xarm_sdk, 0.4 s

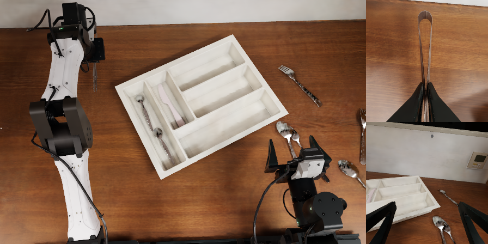R 243 -238 196, 100 4 -8, 4 -99 10, 94. L 596 301 65, 40 3 -92, 8 -100 0, 9. Camera 27 35 894, 37 -2 -93, -3 -100 0
right.set_servo_cartesian([242.9, -237.8, 195.6, 127.5, -82.5, 54.9])
right.set_gripper_position(850)
left.set_servo_cartesian([595.7, 300.7, 65.3, 179.9, -23.7, 4.7])
left.set_gripper_position(77)

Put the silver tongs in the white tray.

right.set_servo_cartesian([242.9, -237.9, 195.8, 126.9, -82.5, 55.4])
left.set_servo_cartesian([583.1, 270.5, 140.6, 180.4, -27.6, -1.2])
left.set_gripper_position(0)
